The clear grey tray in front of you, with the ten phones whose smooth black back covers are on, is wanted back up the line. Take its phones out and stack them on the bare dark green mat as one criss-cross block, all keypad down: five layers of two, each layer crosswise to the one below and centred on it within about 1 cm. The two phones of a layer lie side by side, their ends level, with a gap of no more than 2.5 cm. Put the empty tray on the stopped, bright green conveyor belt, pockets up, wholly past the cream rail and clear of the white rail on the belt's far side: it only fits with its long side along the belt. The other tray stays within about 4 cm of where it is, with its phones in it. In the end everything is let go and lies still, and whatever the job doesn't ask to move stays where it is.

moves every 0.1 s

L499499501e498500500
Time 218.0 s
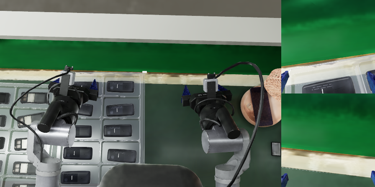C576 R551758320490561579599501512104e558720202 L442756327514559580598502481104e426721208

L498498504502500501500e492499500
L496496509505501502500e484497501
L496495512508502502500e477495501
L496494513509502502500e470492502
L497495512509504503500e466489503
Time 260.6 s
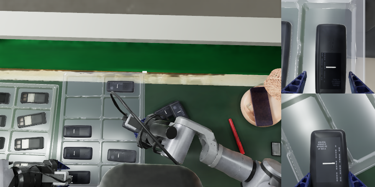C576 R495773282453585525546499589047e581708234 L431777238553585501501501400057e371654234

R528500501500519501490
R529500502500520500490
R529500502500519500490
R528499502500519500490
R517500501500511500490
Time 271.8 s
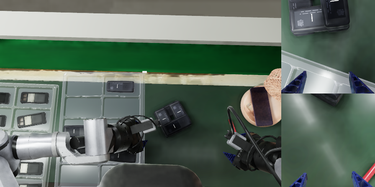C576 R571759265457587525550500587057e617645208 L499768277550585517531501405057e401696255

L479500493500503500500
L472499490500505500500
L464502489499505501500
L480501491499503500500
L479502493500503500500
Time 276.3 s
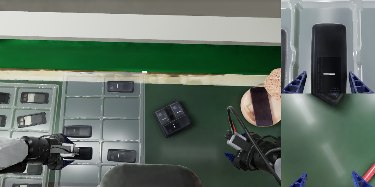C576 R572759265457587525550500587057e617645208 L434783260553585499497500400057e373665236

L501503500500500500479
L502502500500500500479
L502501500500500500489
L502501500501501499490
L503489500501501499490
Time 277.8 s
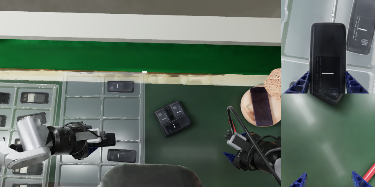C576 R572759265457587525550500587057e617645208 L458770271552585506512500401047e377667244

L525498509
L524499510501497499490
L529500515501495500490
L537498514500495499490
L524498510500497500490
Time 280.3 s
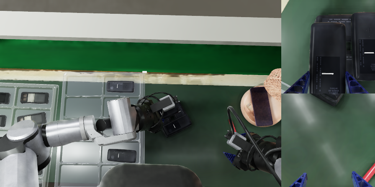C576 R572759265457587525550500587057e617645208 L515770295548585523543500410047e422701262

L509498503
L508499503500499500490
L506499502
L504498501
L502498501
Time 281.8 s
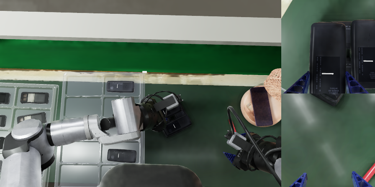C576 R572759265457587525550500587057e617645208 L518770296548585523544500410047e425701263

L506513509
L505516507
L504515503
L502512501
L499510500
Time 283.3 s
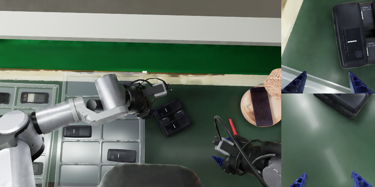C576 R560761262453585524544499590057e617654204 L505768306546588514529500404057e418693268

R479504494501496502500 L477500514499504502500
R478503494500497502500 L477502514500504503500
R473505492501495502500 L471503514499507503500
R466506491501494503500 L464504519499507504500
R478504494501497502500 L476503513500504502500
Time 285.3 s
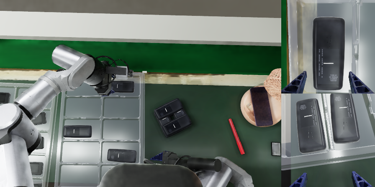C576 R502773245433573507511500599057e597699200 L471777325538593499498500400057e417687272

R468508491500495502500
R471507492500495502500
R481504496500497502500
R486504497500498501500
R485504497500498501500
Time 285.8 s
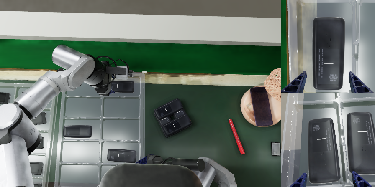C576 R490775242429571502503500600057e590706202 L471777325538593499498500400057e417687272

R485504497500498501500
R489504498
R491503499500499500500
R492502499
R494502500500499500500
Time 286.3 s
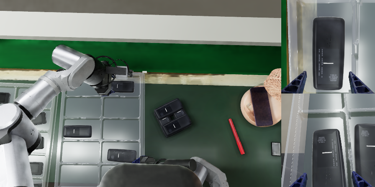C576 R485777240429570500500500600057e586709203 L471777325538593499498500400057e417687272

R494502500
R494502501500500500500
R493501500500499501500
R496501500e500501505
R499501502
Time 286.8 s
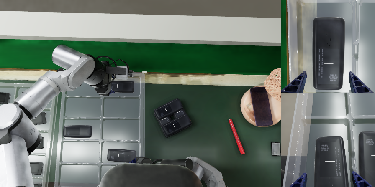C576 R482777240427569498498500600057e585710205 L471777325538593499498500400057e417687272

R501501502
R501501502
hold
hold
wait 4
R498502499
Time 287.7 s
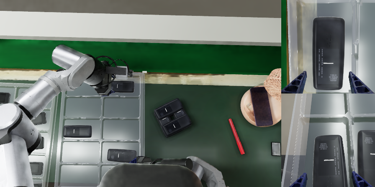C576 R482777240428569499498500600057e585711205 L471777325538593499498500400057e417687272

R497505497
R496506497
R496506498
R497506499
R498507499
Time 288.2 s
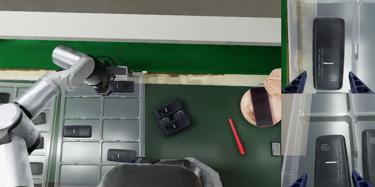C576 R481781239428569499499500600057e583712205 L471777325538593499498500400057e417687272

R498507500
R499506500
R499505500e502499508
R500505500e503499509
R502504501501499499479
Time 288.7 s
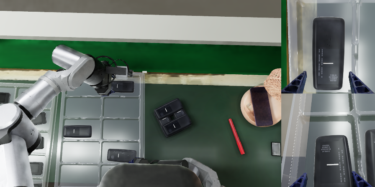C576 R480783239427569499498500600052e583712207 L471777325538593499498500400057e417687272

R503504501501500499479
R502503499500500499488
R501501499500500500490
R501491499500500500490
R500480499500500499490
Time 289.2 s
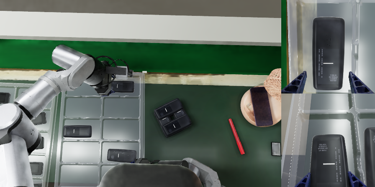C576 R480781239428570499498500600047e584711206 L471777325538593499498500400057e417687272

R500462505500502500490
R503451510500505501490
R513466518501510501490
R521485523501513501490
R521495519501511500490
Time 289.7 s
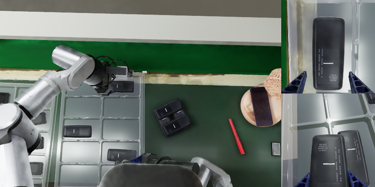C576 R487767246429570509514500599047e588708202 L471777325538593499498500400057e417687272

R520496521501511501490
R523498523500514501490
R521500520500512500490
R520499519501511500490
R524498524501514500490
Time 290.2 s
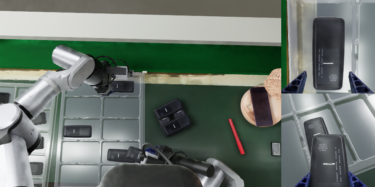C576 R498767257433570526536500593047e591704196 L471777325538593499498500400057e417687272

R520499520500512500490
R520498520500511500490
R524498524501514500490
R520499520501511500490
R519499519500511501490
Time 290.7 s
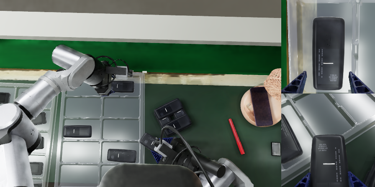C576 R510767267440570540555500583047e591702190 L471777325538593499498500400057e417687272

R523498524500514501490
R520499520501512500490
R519499520501512500490
R523499523500514500490
R520498520500511500490
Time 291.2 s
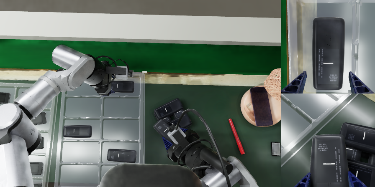C576 R521766278451570552573500568047e588703187 L471777325538593499498500400057e417687272

R519499519501511500490
R520499520501512500490
R518499518500511500490
R511499512500506500490
R508499510501505501490
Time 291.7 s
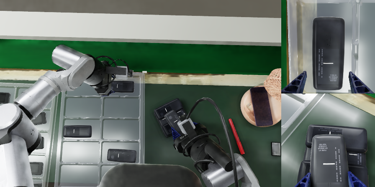C576 R530767285461570560584500555047e584706186 L471777325538593499498500400057e417687272

R509499511501506501490
R509499510500505500490
R508499508500504500490
R506498508501504500490
R505498506501503500490
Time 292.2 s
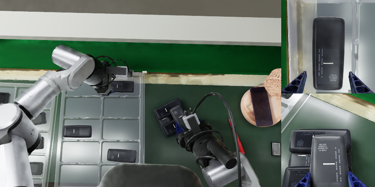C576 R534767289466570563588500548047e582707186 L471777325538593499498500400057e417687272

R504498505500503500490
R504499506500503500490
R504498506501503500490
R503498504
R501499502
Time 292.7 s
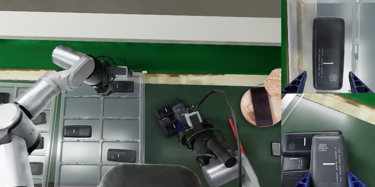C576 R536766291469570565590499544047e580708187 L471777325538593499498500400057e417687272

hold
hold
R499498501
R499498501
R499499501
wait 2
R496505511
R493510521500498500490
R494513516
R497514508
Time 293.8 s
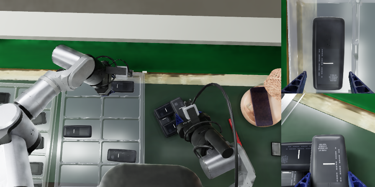C576 R534770297468569565589499545047e579711192 L471777325538593499498500400057e417687272

R498512501
R499509500
R499506499500500500514
R499503499500500500511
R500491499500500500507
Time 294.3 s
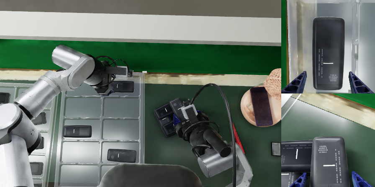C576 R534772298468569565589500545057e579711193 L471777325538593499498500400057e417687272

R500481498
R489477492499494499500
R478479483497488499500
R472488480497485498500
R471497479498485497500
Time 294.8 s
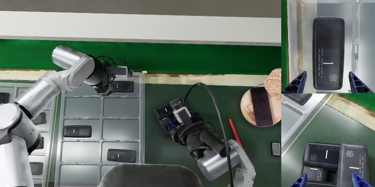C576 R525764291459572556581500559057e583710196 L471777325538593499498500400057e417687272

R478501483498489498500
R478501483498488498500
R475501480497486497500
R479500483498489498500
R479501484498489498500
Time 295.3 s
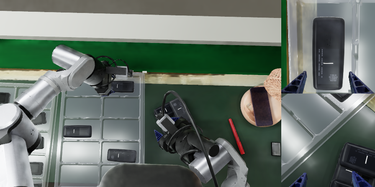C576 R513764283451576544567500575057e583711201 L471777325538593499498500400057e417687272

R475504479497486497500
R479503484499488498500
R478506484499489498500
R475510480498487497500
R478508483498489498500
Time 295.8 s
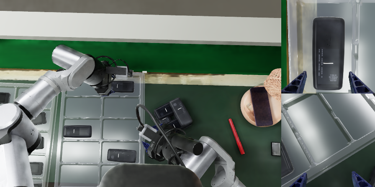C576 R500766274446579530548499588057e581713208 L471777325538593499498500400057e417687272

R479509483498489497500
R475512480498486497500
R478511483499488498500
R480512483499489497500
R479513482499488496500
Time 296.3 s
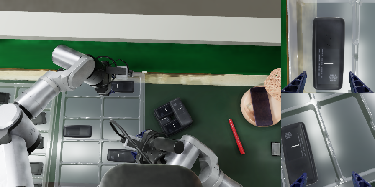C576 R488772266445582517528499596057e576715214 L471777325538593499498500400057e417687272

R480511484499489497500
R489507491499494498500
R491506492499495499500
R490506491500494498500
R491506491500495498500
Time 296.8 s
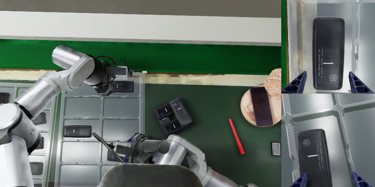C576 R482775261446584509516499599057e571717219 L471777325538593499498500400057e417687272

R493505492500495499500
R495505494499496499500
R494504495499497499500
R495503495
R496503495500497499500
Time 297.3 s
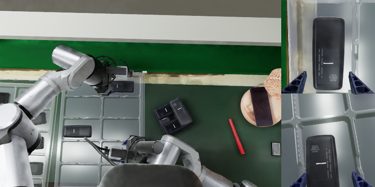C576 R478776259446584506511500599057e568718220 L471777325538593499498500400057e417687272

R496504495500497499500
R497503496
R499502497
hold
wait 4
R498504500500499500500
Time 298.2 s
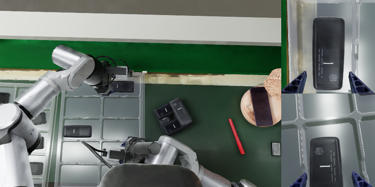C576 R477778258447585505509500600057e567718221 L471777325538593499498500400057e417687272

R496507500
R496507500
R497505500
R498505500
R499505500
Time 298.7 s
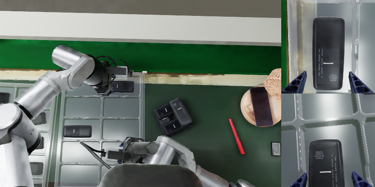C576 R476781258447585505508500600057e566718221 L471777325538593499498500400057e417687272

R499504500
R500504500e501499506
R500505500e502498506
R502504501
R501502500
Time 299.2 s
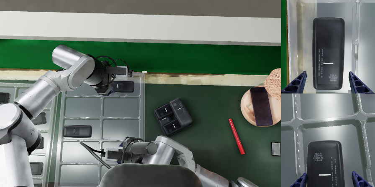C576 R475782258447584505508499600057e566718222 L471777325538593499498500400057e417687272

R501502499
R502502499
R501501499
R502501499
R501501499
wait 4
R501503500
R501505500
R501504499500499499479
R502503499499499499479
R501501501500500500489
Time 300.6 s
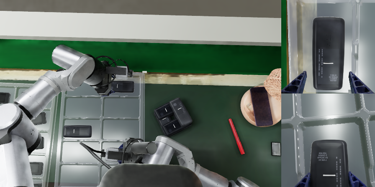C576 R475783258447585504507500600047e566718222 L471777325538593499498500400057e417687272

R500501501500501500490
R500489501500500500490
R500478501
R501459506501503501490
R504447511501507501490
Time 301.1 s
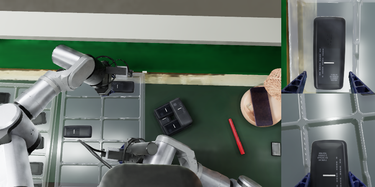C576 R478773257449586504511501599047e567718223 L471777325538593499498500400057e417687272

R512463518502512502490
R520483522502517502490
R528495521501519501490
R526495522501519501490
R526497522501519501490
